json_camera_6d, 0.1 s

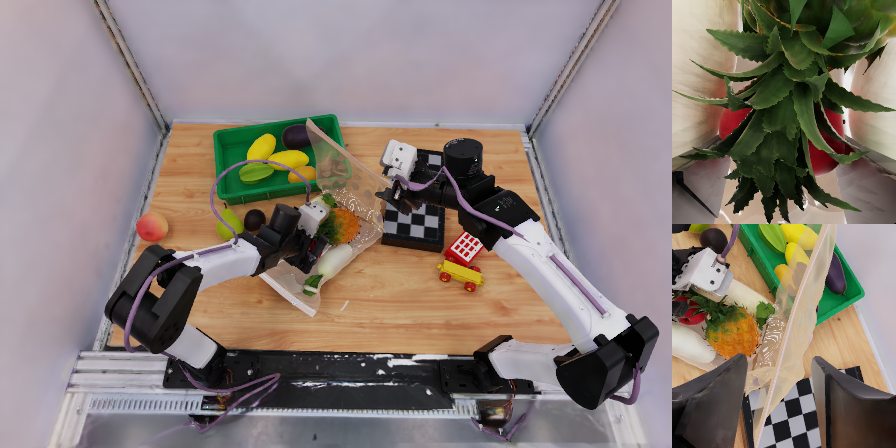R 95 -82 797, -79 -25 56, 35 -93 8, 46. L -79 67 1027, 41 -6 91, 77 55 -31, 72. Camera 959, 1 -51 -86
{"right": {"position": [0.095, -0.082, 0.797], "rotation": [-0.506, -0.263, -0.822, 0.355, -0.932, 0.080], "gripper": 0.046}, "left": {"position": [-0.079, 0.067, 1.027], "rotation": [0.481, -0.832, -0.276, 0.774, 0.551, -0.313], "gripper": 0.072}}

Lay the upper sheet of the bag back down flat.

{"right": {"position": [0.095, -0.082, 0.798], "rotation": [-0.505, -0.262, -0.822, 0.355, -0.931, 0.079], "gripper": 0.045}, "left": {"position": [-0.101, 0.078, 0.993], "rotation": [0.479, -0.834, -0.275, 0.774, 0.549, -0.316], "gripper": 0.044}}
